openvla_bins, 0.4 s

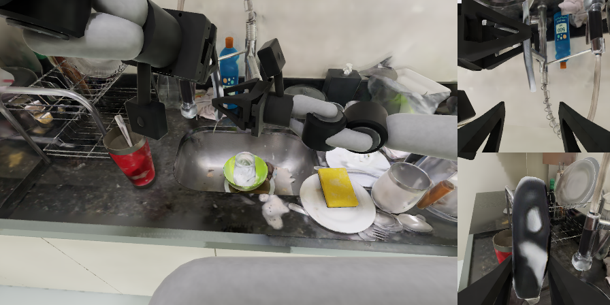R -14 -102 429, -92 -24 31, 39 -66 64, 32. L -46 -136 332, 33 -15 93, -91 -30 28, 50. Base. Camera 529, -1 -69 -72

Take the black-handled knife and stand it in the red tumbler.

121 132 130 127 124 133 0 128 128 128 128 128 128 142 128 128 128
